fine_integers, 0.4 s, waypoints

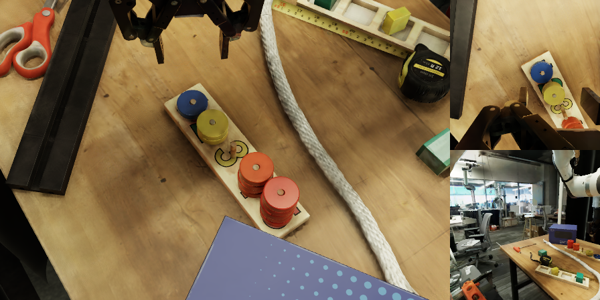R 699 -142 115, 0 -2 -100, -81 58 -1, 58. Camera 911 149 571, -31 -35 -88, -75 66 0
69919,-14228,11537,14353,-27876,227,5771

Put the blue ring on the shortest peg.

67634,-13361,13250,14339,-27929,-71,5781
